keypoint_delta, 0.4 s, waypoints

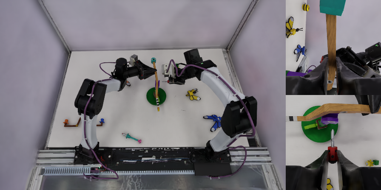R 122 787 511, -71 68 18, -1 -26 96, 15. L 38 786 580, 94 9 33, 2 -98 21, 12. Camera 968, -3 88 48, 100 3 0

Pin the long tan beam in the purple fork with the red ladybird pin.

R501504501501499513502507483 L506496496504505484505482490
